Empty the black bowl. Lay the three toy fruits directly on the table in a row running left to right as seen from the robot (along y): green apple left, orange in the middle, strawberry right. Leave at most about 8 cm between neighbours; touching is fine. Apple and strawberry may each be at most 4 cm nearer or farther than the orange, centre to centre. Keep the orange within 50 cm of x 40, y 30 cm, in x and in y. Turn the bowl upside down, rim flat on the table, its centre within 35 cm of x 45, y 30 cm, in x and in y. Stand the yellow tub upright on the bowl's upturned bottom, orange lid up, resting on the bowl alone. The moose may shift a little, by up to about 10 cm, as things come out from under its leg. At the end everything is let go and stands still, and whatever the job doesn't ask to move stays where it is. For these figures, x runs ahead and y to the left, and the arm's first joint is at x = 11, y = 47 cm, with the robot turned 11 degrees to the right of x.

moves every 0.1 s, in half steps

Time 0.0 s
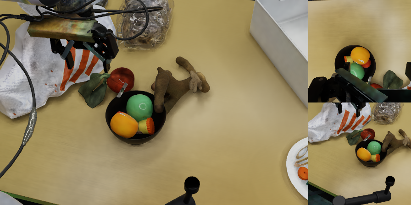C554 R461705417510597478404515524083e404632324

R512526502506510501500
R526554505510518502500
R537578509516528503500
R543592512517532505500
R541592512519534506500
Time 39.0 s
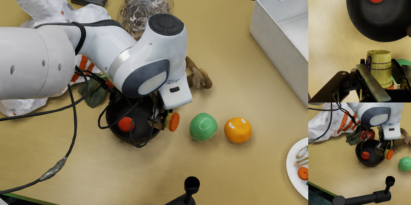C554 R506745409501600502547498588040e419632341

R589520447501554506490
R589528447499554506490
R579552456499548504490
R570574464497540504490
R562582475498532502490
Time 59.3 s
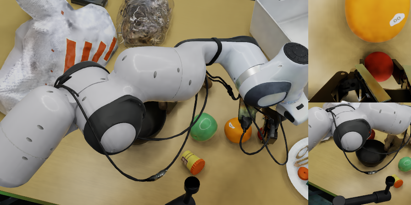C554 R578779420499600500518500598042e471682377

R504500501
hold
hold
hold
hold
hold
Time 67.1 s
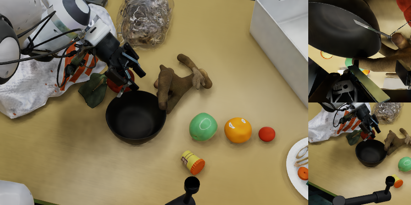C554 R489756449565567465527522594058e414643380

hold
hold
R504514499500500500478
R511528494500500500478
R513534494500500500481
R513538494502500500490
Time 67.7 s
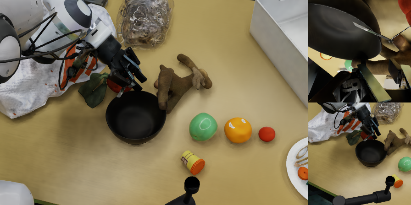C554 R490759449566567464527523593036e414644381

R511536494
R511532494
R511528494
R509522496
R509522496
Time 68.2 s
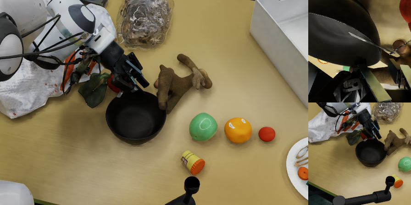C554 R491763448566566464527523593036e414646384

R509522494
R509524494
R507520493
R505516495
R503512496
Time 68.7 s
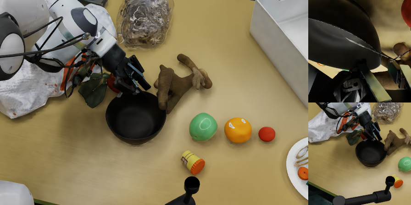C554 R492765448566566464527523593036e415647385

R503508496
R503508496
R503508496
R501506496
R498504498
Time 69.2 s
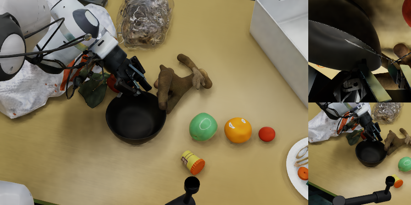C554 R493766447566567465527522594036e415647385

R496502499
R494500501
R496498501
R498496500
R498496498
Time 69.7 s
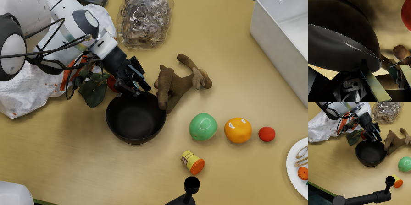C554 R493767448565567465527522594036e415647385

R500496498
R498496498
R498496498
R498496498
hold
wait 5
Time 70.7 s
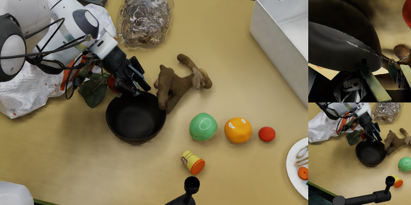C554 R493766447565567465527522594036e415646384

R500500500498500500464
R500500500498500500464
R500500500498500500467
R502500500498500500475
R502500500498500500484
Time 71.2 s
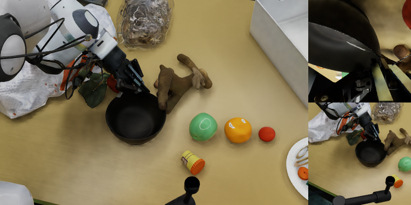C554 R492766447565567465527522594004e415646384

R502500500498500500493
hold
hold
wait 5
R491496482
R483494462
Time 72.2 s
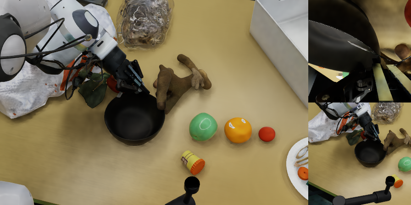C554 R493766446565567465527523593002e415646383

R475472451
R468448441
R450422430496496497497
R433406420489490496497
R420420414483486495497
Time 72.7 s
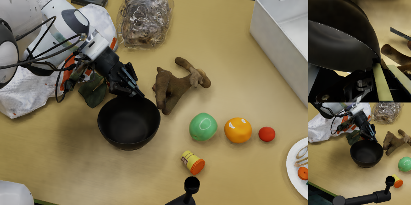C554 R488757437568563461527528592002e414641375

R417442411480484496497
R421462412478484498497
R427474413478482498497
R430476416476482498497
R432476418476482496497
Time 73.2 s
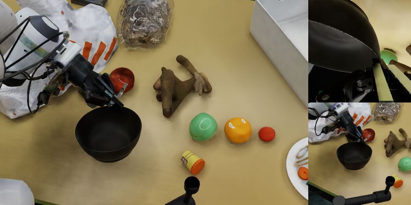C554 R474751423573554458521542589002e412635363

R432474418476482496497
R432474418476482496497
R433474420478482498497
R433474420478482498497
R432476418476482498497
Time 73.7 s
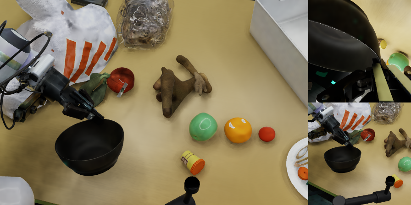C554 R463746410580543457515555582002e410633355

R439480425480484500497
R455488445451472521497
R472494462421462540497
R484498475398454556497
R489500482389450563497
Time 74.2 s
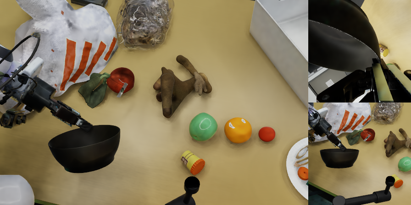C554 R458744404583537459493581559002e409632350

R488502486384448564497
R488502486382446565497
R488502486380446565497
R488502486380446565497
R488502486380446565497
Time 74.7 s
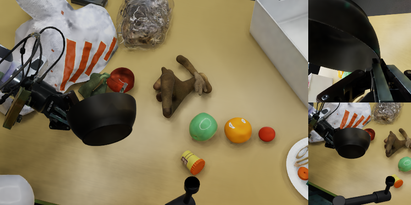C554 R457744404583537459449581470002e409632350

R488502486380446565497
R488504486380446565497
R490504486382446565497
R474510467406460547497
R457516449429474530497
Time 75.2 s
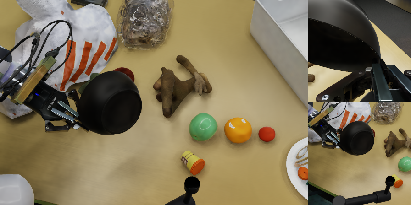C554 R457744404583537459449521416002e409632350

R441524432446482514497
R432528426452486507497
R432530426455486502497
R434530427455488500497
R440532432460488499497
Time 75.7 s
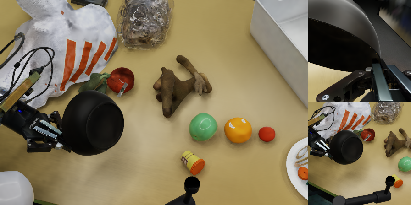C554 R446749391586527457460486410002e405632354

R448532439464492499497
R460528454474494499497
R472530466482498499497
R480532476488500500497
R483534481492502500497
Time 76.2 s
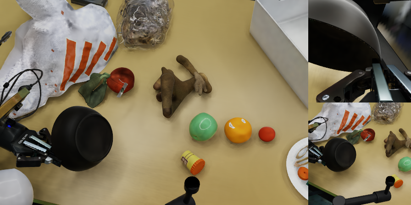C554 R440754384589518458464472411002e399635361

R485534485
R484534489
R483534493
R485536495504502503497
R484536497506502503497
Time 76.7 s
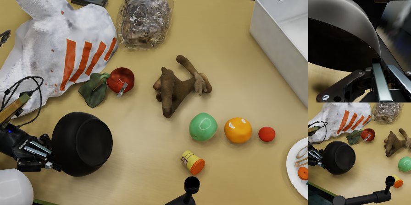C554 R440756383589516458464469412002e397636365

R484534497506504503497
R486528497508504501497
R486524497510504502497
R486520497510504502497
R487518495510504502497
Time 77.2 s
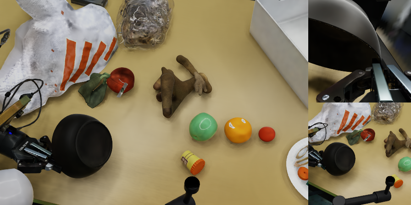C554 R440759383589516458465467412002e396637368

R489518496510504502497
R489518496510504502497
R489514496508504501497
R493510497
R496504497
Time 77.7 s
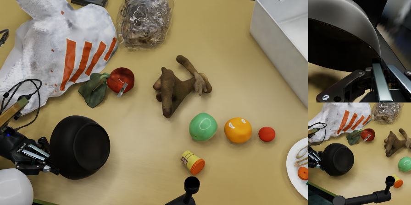C554 R438761383589519458464471411002e396638368

R502502500
hold
hold
hold
hold
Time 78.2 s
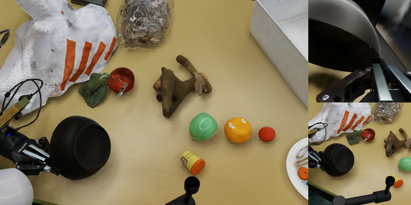C554 R438761382588519457463471412002e396638368

hold
hold
R500500500498498500540
R500500500498498500540
R500500500498498500540
R500498500500500500540
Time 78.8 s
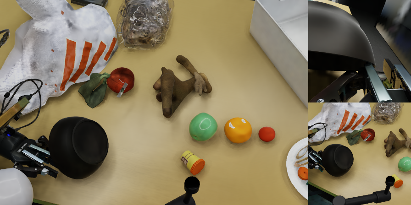C554 R438761382588519457463471412025e396638368

R500498500500500500540
R500498500500500500532
R500498500500500500523
R500498500500500500515
R500498500500500500507
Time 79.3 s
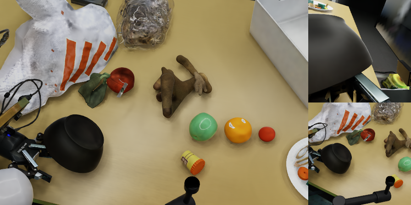C554 R438761382588519457463471412062e396638368

hold
hold
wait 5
R498508502506502503500
R493516505511502504500
R489526506517504507500
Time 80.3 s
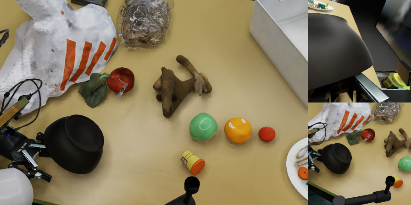C554 R438762383588520457463472411061e396638368

R484534507521506508500
R483538505523508508500
R481540505524508511500
R481540503524510511500
R483540503524510511500
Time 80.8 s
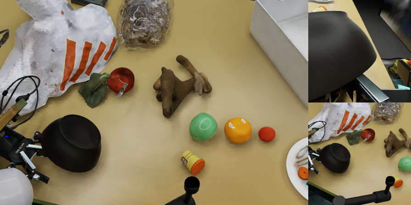C554 R435767385587529459463482409061e396638368

R484540501524510511500
R484540501524510511500
R484540499524510511500
R484540499524510511500
R478540500524510511500
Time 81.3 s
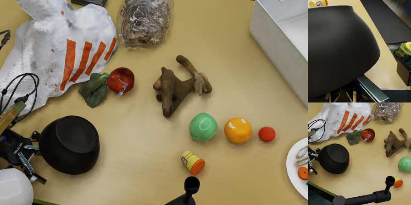C554 R432773387584538461460492409061e396638368

R471540501524510511500
R458530506519508508500
R447522512511506504500
R437512519507504503500
R430508526506504503500
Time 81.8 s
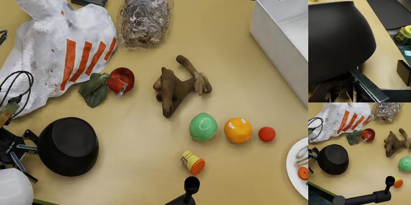C554 R424776390580546462458498409061e395638368

R439482523505504505500
R447456521505502505500
R463412513506502511500
R472374509507502518500
R502352513512508525500
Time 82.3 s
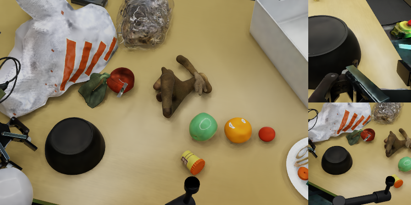C554 R416766395577551462456500410061e397635360

R528346515515514527500
R561386513514522525500
R584428510508528520500
R594464509505530515500
R570488505500520508500
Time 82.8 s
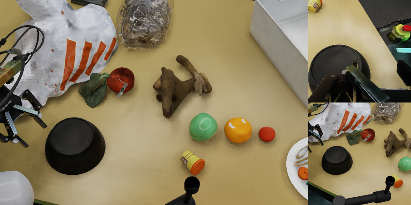C554 R426748399564563456443501418061e409631339

R572496516499520504500
R576500526502520502500
R589500535502524502500
R573504532500518502500
R577508535500518502500
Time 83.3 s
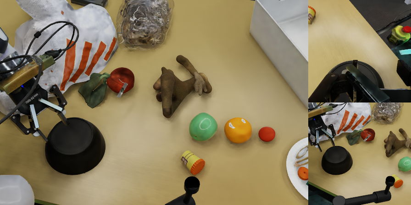C554 R439746401555565448431501428061e411631341

R580510539502520502500
R594510544502522502500
R576510539502516502500
R582510540502518502500
R584512540502518502500
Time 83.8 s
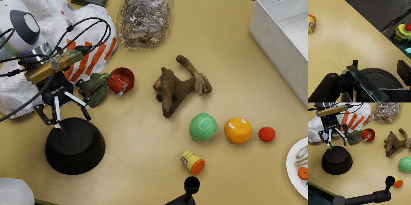C554 R451746406546567442421501438061e412631347

R596512542502522502500
R579512535502518502500
R582512532503516505500
R584514530507516507500
R592514529510518510500
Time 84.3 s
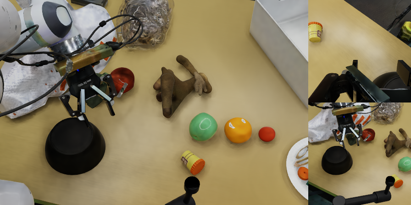C554 R466746410538569439414501448061e414633354

R573514524508516510500
R576514520514514513500
R580514517517512515500
R591514515521512518500
R573512510515508515500
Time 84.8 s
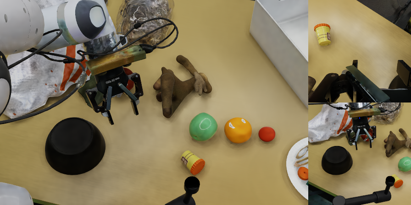C554 R481746411527577442410499457061e418634356

R576512506521506516500
R579514503525504519500
R579514501527502519500
R589510490532500522500
R590508484538496523500
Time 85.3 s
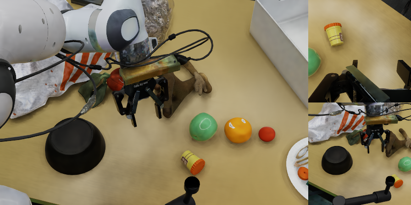C554 R495747410516587454409495459061e421634354

R569506489531496518500
R566504482535494519500
R565504480541490522500
R570506474546486525500
R574504463548486525500
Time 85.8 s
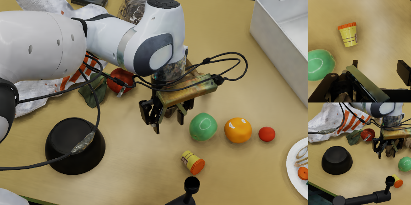C554 R507747406505596473411492455061e424633349

R571504458549484523500
R569502460549482521500
R566504463549482519500
R565506465547480519500
R567520468546480517500
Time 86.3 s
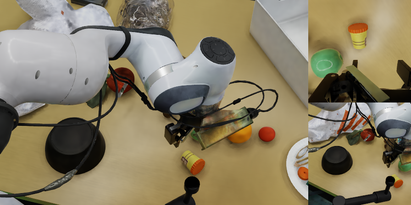C554 R518747398489599505417493445061e426633345

R567534468541480518500
R551552477530484516500
R541560485520486512500
R529560495513488508500
R520552500509490506500
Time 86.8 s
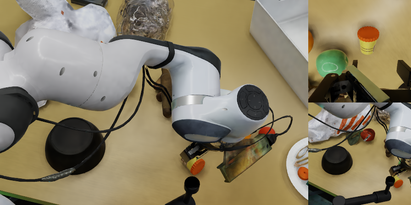C554 R525754394479594526422500437061e434637354

R516538499505494505500
R512530500504496503500
R510524500
R506524501
R506526501
